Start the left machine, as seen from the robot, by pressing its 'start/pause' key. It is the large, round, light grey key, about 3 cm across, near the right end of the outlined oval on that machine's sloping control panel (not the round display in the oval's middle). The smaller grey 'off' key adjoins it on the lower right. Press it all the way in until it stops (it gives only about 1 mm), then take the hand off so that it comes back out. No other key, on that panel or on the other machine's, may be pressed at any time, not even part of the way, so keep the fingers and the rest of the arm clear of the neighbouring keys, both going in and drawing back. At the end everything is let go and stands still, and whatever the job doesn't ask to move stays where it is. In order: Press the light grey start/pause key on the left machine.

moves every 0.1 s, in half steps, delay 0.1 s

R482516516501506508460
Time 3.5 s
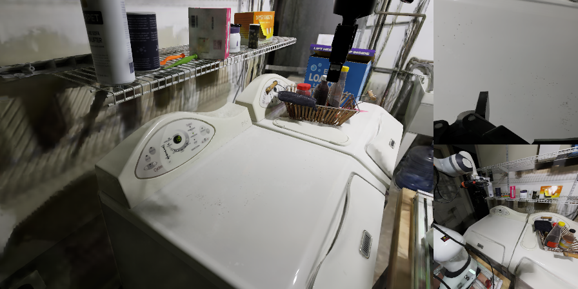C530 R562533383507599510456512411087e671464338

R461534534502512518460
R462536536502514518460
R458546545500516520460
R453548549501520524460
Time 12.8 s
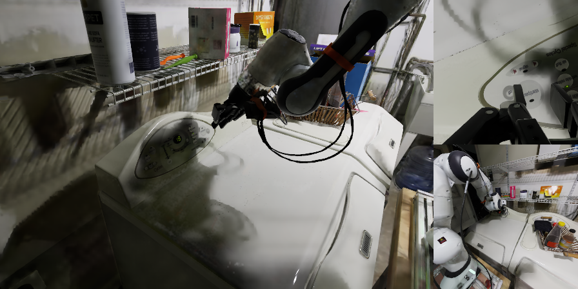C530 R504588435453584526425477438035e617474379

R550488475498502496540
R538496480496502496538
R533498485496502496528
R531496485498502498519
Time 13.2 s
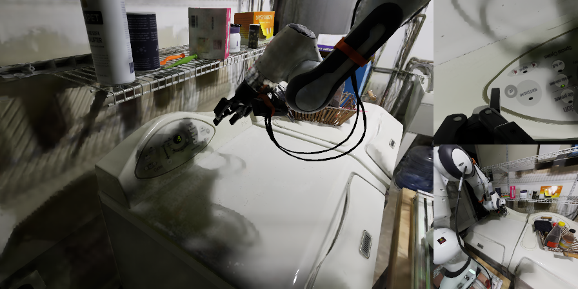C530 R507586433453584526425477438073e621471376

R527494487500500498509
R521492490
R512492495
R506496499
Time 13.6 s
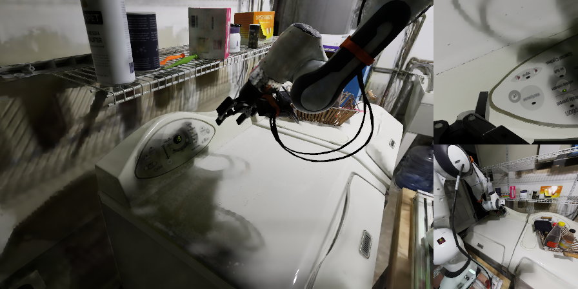C530 R511586431453585526424477439087e623470375

hold
R496504502
R494504503
R494504503
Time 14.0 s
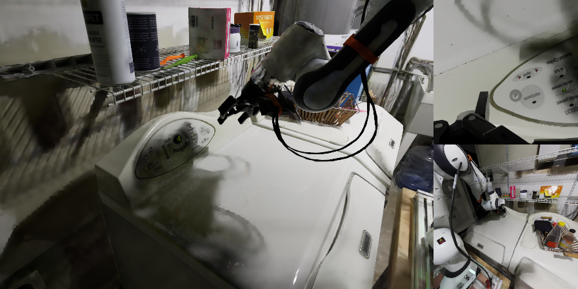C530 R512585431454585526424477439087e624469374

R494504503
R494504503
R494504503
R494504503
R494504503
R494502503
R494502503
R494500505
R494500503
R496498502
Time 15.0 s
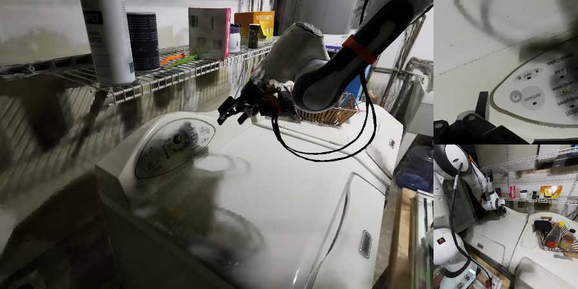C530 R511586431454585526424477439087e624470374

hold
hold
hold
hold
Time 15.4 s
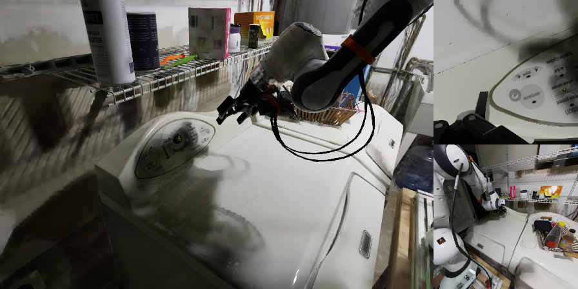C530 R511586431453585526424477439087e623470375

hold
hold
hold
hold
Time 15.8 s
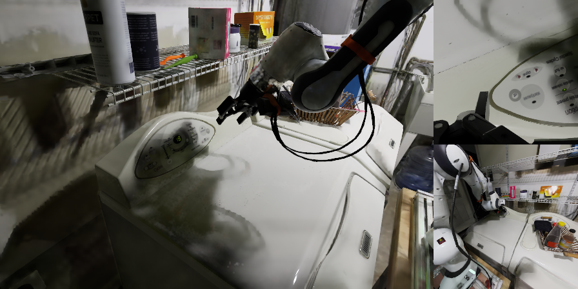C530 R511586431453585526424477439087e623470375

done
